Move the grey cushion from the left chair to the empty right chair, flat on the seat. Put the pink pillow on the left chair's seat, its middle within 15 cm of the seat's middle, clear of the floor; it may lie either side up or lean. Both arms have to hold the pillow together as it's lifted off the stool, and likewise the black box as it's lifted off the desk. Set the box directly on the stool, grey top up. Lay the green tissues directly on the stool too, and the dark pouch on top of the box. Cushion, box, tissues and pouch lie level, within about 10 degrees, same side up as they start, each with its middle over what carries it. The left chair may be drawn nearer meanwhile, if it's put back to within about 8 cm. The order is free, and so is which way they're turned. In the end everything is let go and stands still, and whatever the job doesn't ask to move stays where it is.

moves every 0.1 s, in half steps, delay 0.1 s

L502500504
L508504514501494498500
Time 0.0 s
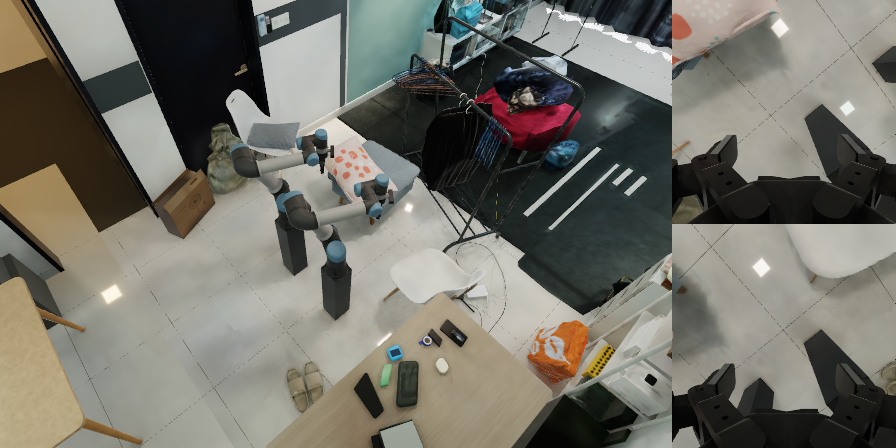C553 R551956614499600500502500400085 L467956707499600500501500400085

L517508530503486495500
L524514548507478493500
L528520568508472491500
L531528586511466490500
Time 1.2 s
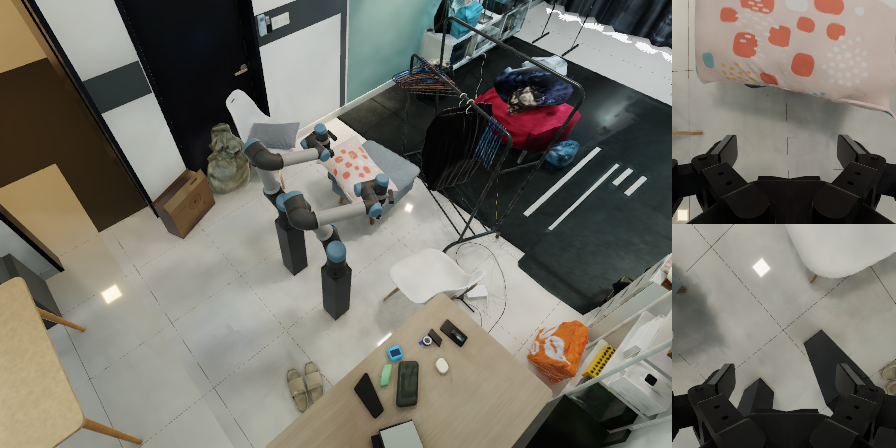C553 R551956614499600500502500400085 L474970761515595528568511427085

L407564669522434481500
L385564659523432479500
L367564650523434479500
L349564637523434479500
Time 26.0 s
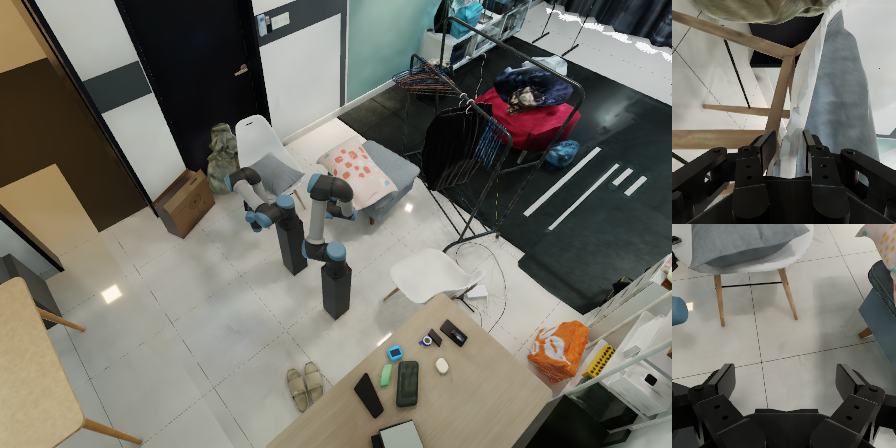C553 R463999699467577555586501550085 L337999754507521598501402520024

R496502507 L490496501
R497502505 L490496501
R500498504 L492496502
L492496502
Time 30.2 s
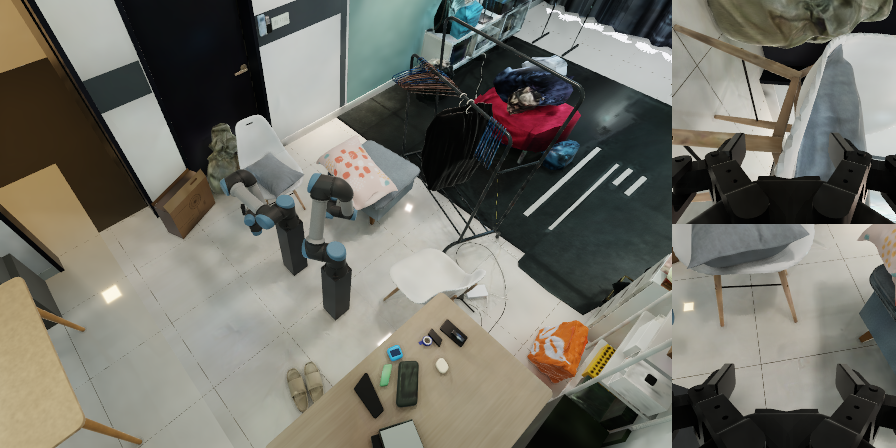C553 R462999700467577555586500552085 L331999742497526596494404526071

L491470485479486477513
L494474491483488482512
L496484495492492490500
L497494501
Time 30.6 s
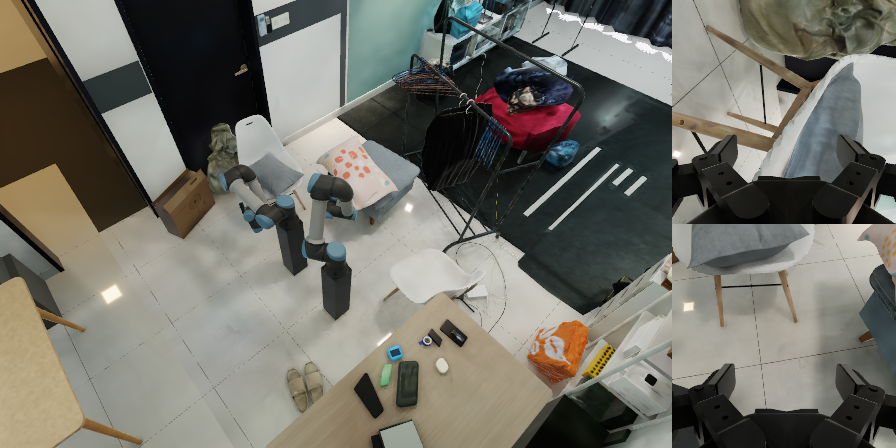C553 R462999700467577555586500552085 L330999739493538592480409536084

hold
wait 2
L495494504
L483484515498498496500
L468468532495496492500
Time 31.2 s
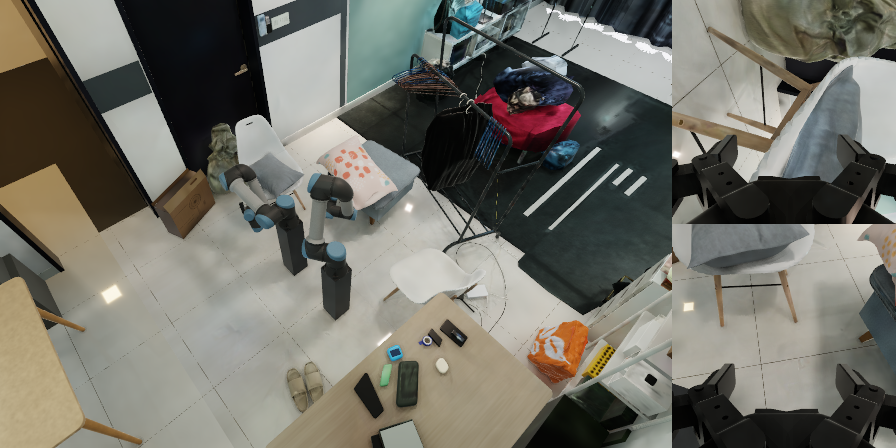C553 R462999700467577555586500552085 L329999740493538592479409536084

L452450545493492489500
L444434555491490485500
L439420559490488482500
L439404559488488478500
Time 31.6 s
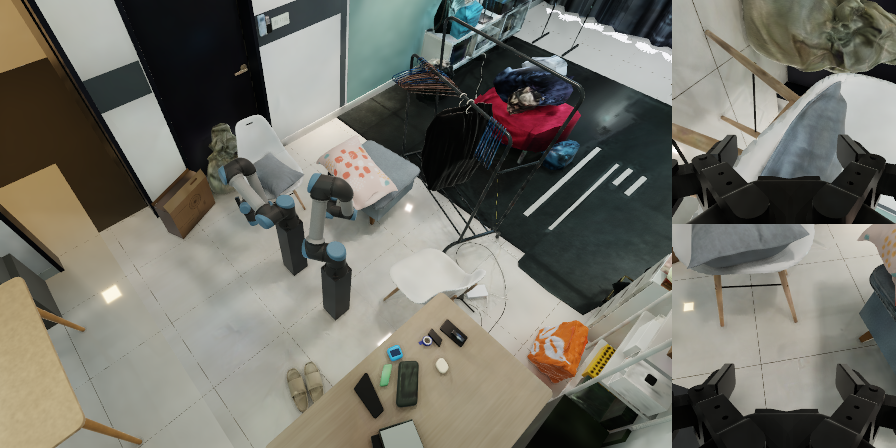C553 R462999700467577555586500552085 L321999748492543590470413539084

L444394555488486478500
L451388547488484478500
L462386537487484480500
L471388527487486480500
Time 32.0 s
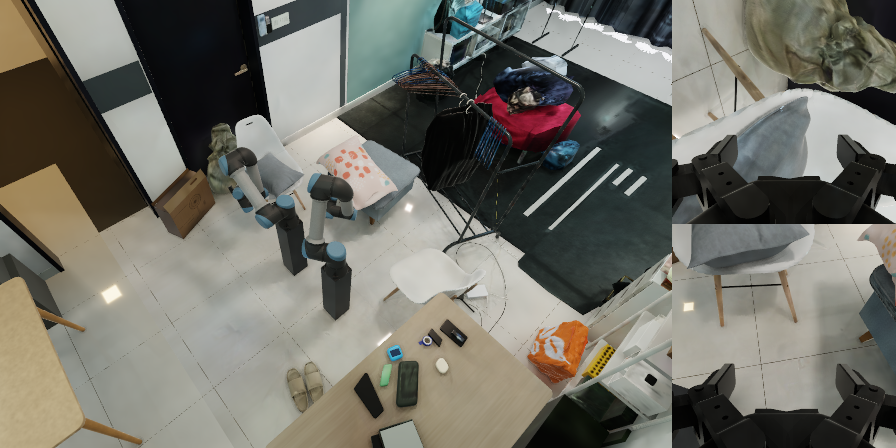C553 R462999700467577555586500552085 L310999758490552585453422542084

L480392516487486483500
L489404507491488485500
L496420502491488487500
L499440497494492491500
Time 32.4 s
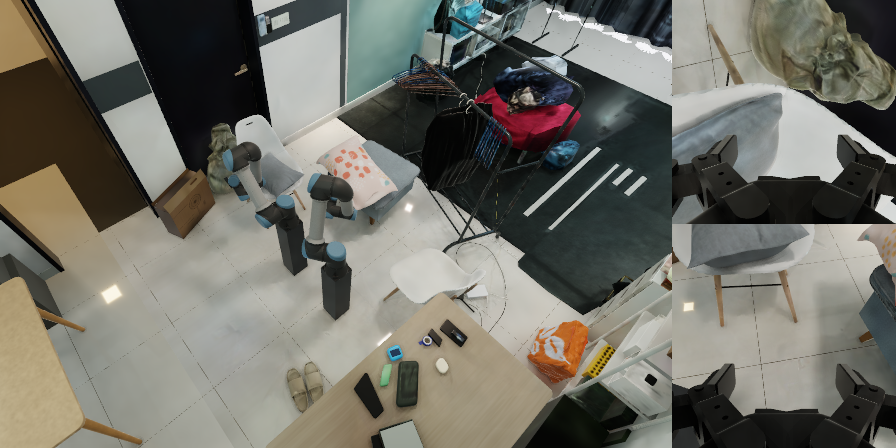C553 R462999700467577555586500552085 L308999760489559580443430543084

L501462498496494495500
L499482497
L500496500
hold
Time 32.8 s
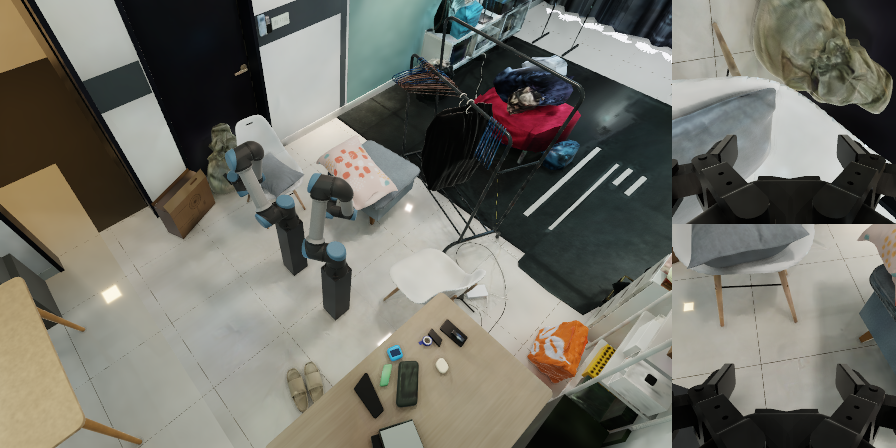C553 R462999700467577555586500552085 L308999760489561579439433543084

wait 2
L499502502499500497500
L496506510497498493500
L494512520496494488500
L490518531495488482500
L489526543492486476500
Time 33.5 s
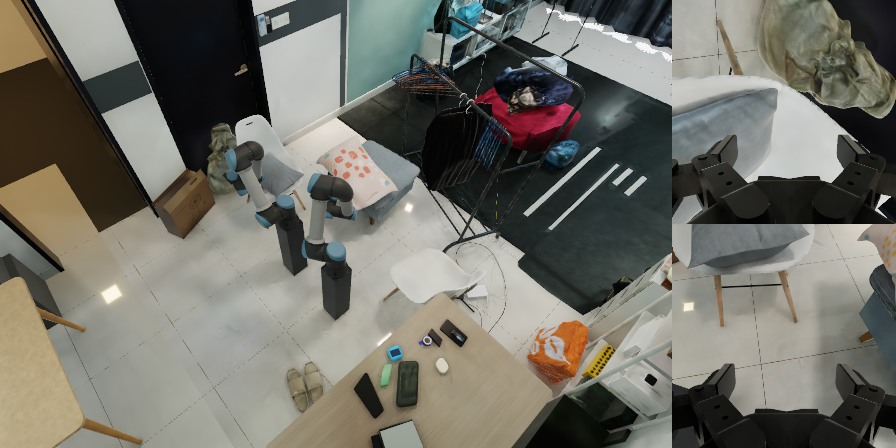C553 R462999700467577555586500552085 L307999762490563577435437543084

L487532554489482472500
L486536562487480468500
L487540570485474464500
L491542575482472460500
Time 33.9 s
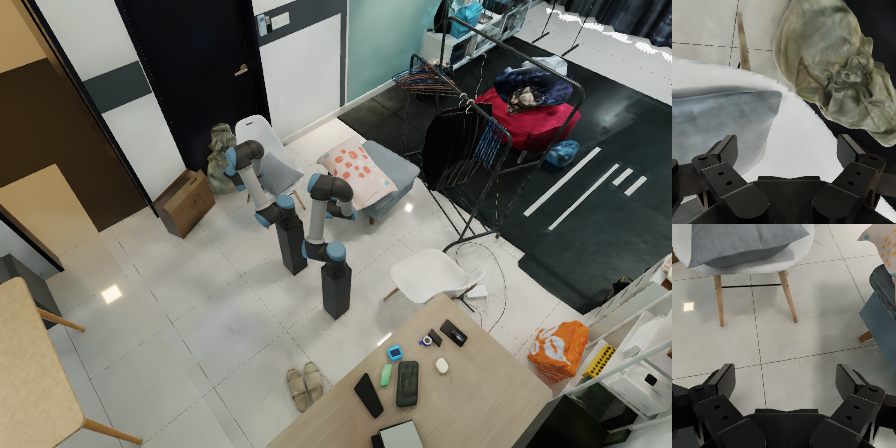C553 R462999700467577555586500552085 L305999771493569572420453538084

L495544579480468461500
L497546583478466460500
L500546585475462461500
L506544587474460460500
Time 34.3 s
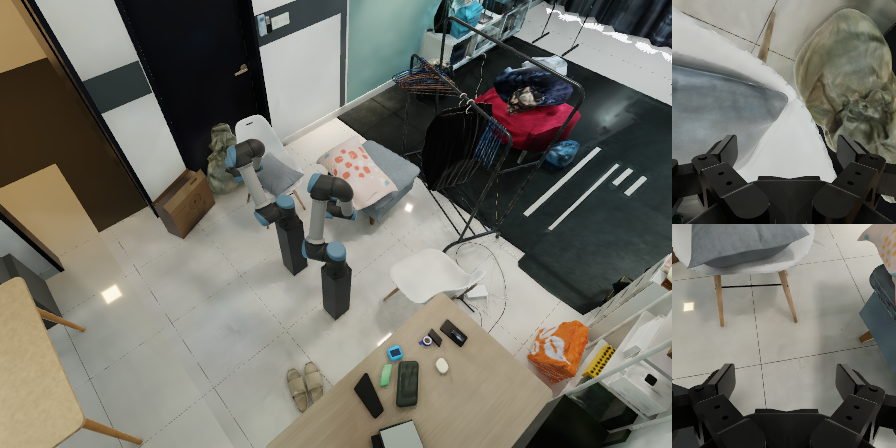C553 R462999700467577555586500552085 L303999786498579561405479524084

L512540586471458463500
L517538584470456465500
L522536580468456468500
L526532578467454470500
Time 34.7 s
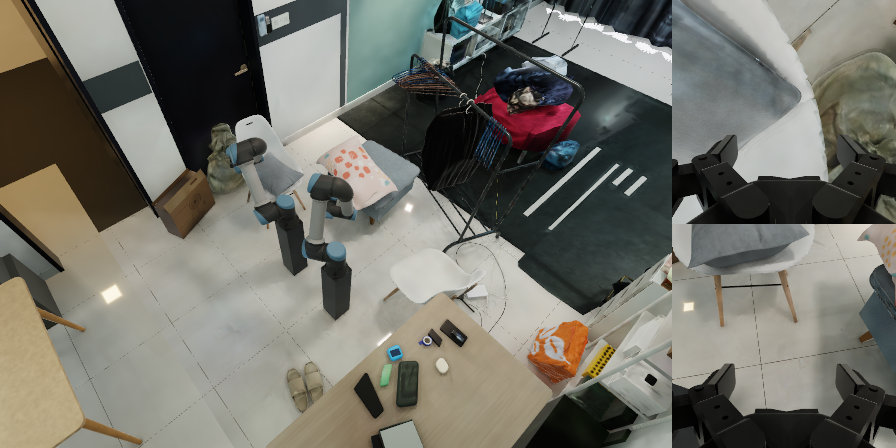C553 R462999700467577555586500552085 L306999801503589546400504499084

L529528573467454474500
L533522568467452477500
L537520561469454482500
L538514555469456485500
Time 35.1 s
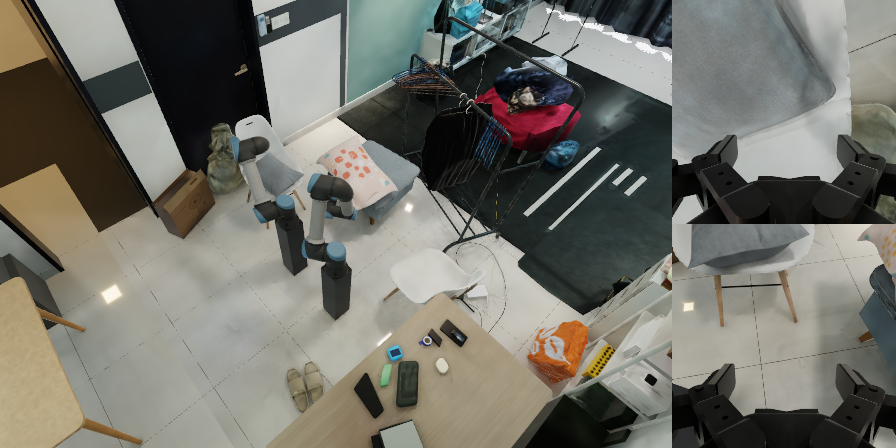C553 R462999700467577555586500552085 L311999814507595529407517468084

L539512551469458490500
L539506546470458491500
L539504539473462495500
L538502534475464498500
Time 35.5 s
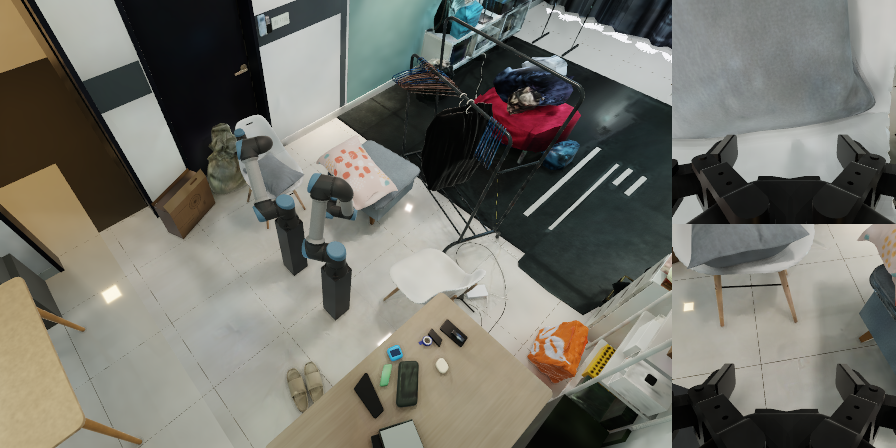C553 R462999700467577555586500552085 L318999822508599512420514441084

L534502529477470499500
L533500523480472502500
L529498518483478501500
L524498515486482503500
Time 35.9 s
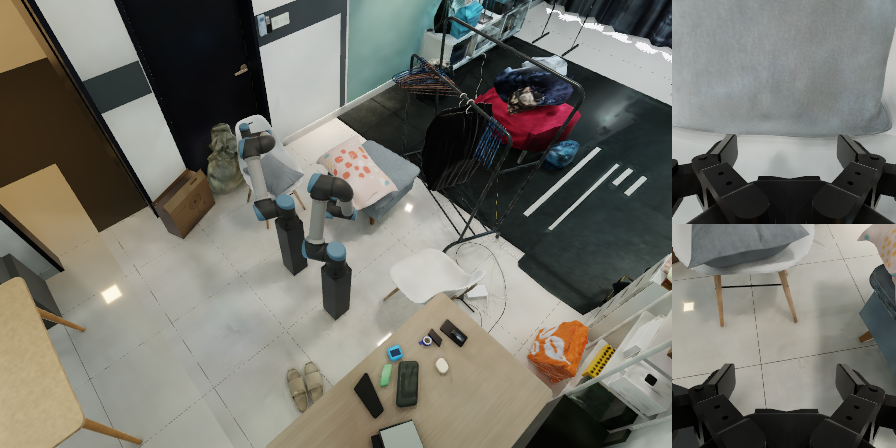C553 R462999700467577555586500552085 L324999827508600500433505426084

L516500512490486501500
L510502506494492501500
L505502503
hold
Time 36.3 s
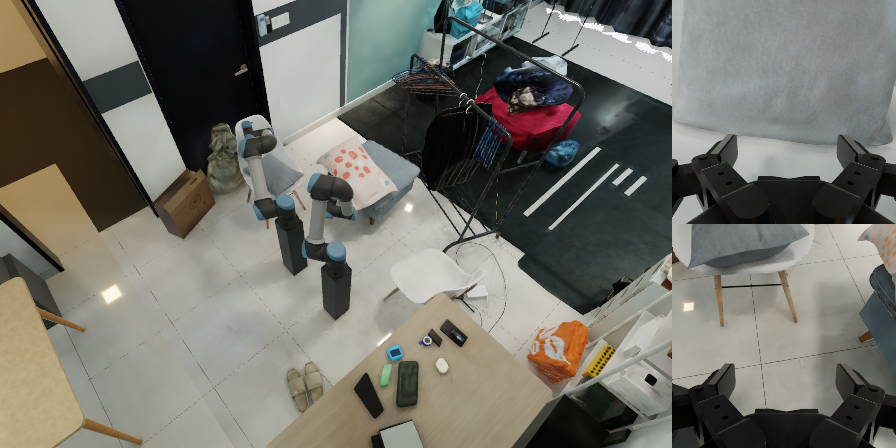C553 R462999700467577555586500552085 L326999829507600495439500421084

hold
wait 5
R493506507498498499500 L500512500
R489512514 L502524501
R483518520497496498500 L502534501
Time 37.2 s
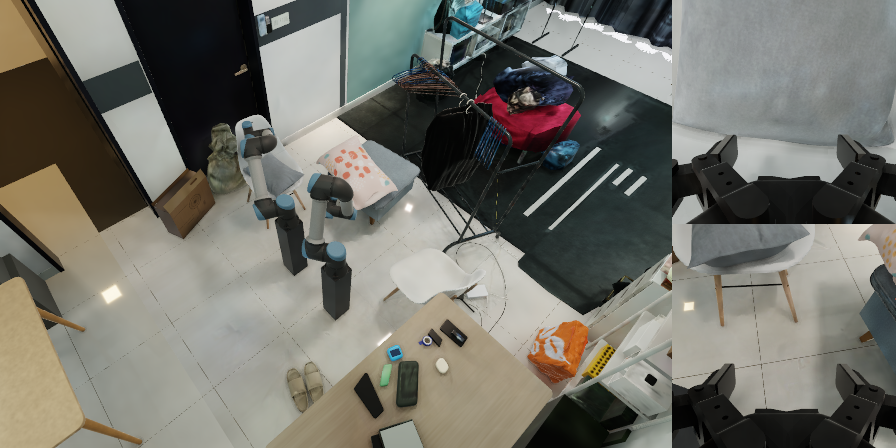C553 R462999701467577555585500552085 L327999829507600495439500421084

R483518520 L503534502
R489512514 L502524501
R490512512497498498500 L502524501
R490512515 L502526501
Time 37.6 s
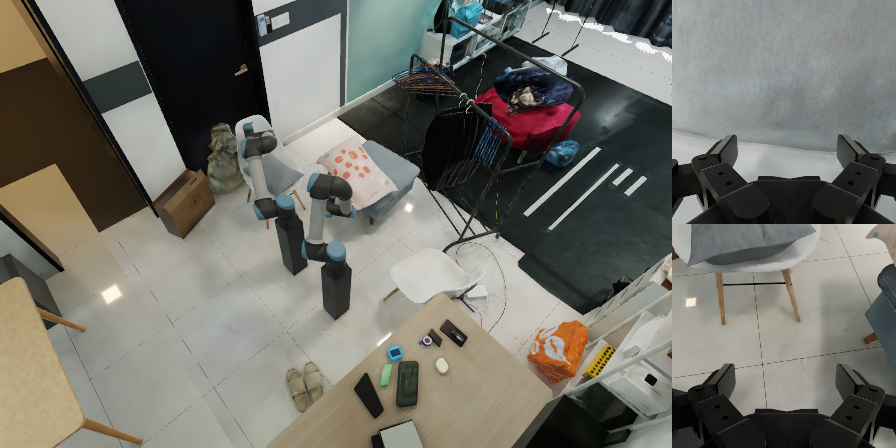C553 R459999704466578553584500554085 L327999829507600494439500421084

R484516521498496496500 L502534501
R484518521498496496500 L502534501
R489512514 L502524501
R489512514 L509512494
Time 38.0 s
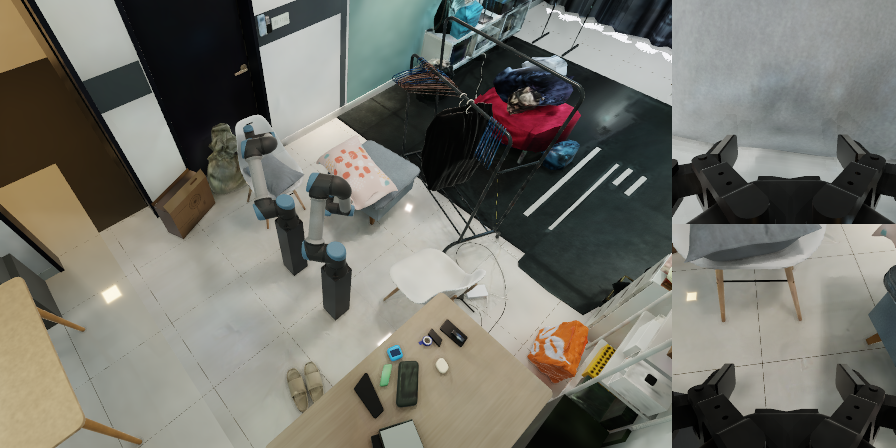C553 R456999707467580550583499556085 L327999830507600494439500421084

R488514516498498499500 L514504490
R483518523497496498500 L517504485
R485518519497496498500 L516500486
R485516519497496498500 L517498485
